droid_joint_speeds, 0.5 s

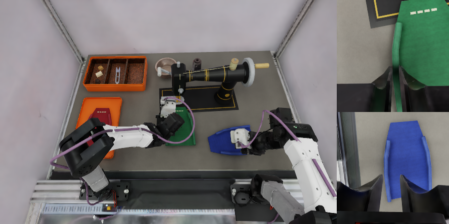R joints -5 54 42 -70 -36 -97, 161 -246 114, 15 59 -80, 98 1 19, 29. L joints -53 98 48 -3 -35 -36, 288 58 31, 75 -5 -66, -8 -100 -2, 11. Camera -100 10 858, 49 4 -87, 2 -100 -4

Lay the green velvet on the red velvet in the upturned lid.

[0.00, 0.00, 0.00, 0.00, 0.00, 0.00, 0.70, 0.46, -0.90, -0.38, -0.13, 0.42, 0.58, 1.00]
